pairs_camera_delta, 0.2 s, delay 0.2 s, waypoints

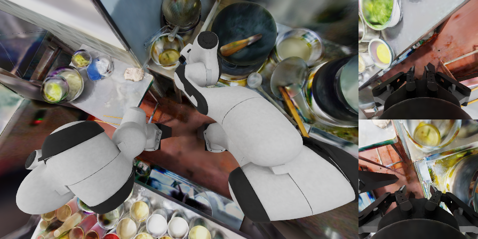R 76 -281 697, -5 -5 100, 69 -72 0, 70. L -530 268 753, 22 33 92, -50 -77 39, 30. Camera 864, -7 -12 -99

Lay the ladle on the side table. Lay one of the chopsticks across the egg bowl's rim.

R: position x=+60 y=+9 z=-5 rotation rx=+1.2 ry=-0.1 rz=-2.0 grip=-1 | L: position x=-11 y=-71 z=-1 rotation rx=+3.4 ry=-1.2 rz=+7.3 grip=+1
